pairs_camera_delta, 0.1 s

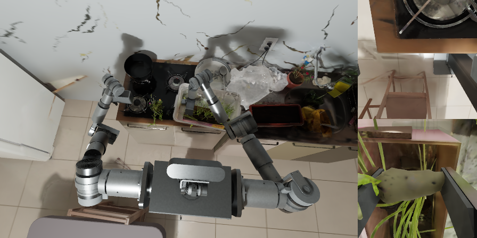R 69 -68 1227, 0 33 94, 20 -93 32, 38. L -342 -89 1241, -1 34 94, 99 10 -2, 80. Camera 1308, 0 -33 -94

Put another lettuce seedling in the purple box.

R: position x=+0 y=+0 z=+2 rotation rx=+0.0 ry=+0.1 rz=+0.0 grip=-3 | L: position x=+0 y=+0 z=+0
